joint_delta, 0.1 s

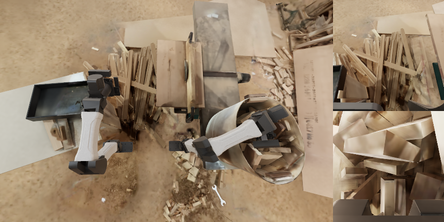R joints -64 89 105 -72 37 108, 105 -595 317, -34 -67 -66, -8 72 -69, 16. L joints -1 74 72 -42 0 -1, 340 222 222, 73 -1 -68, 0 -100 1, 73. Camera 51 -23 972, 20 -9 -97, -2 -100 9

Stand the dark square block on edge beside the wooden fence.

R518440561481493465484
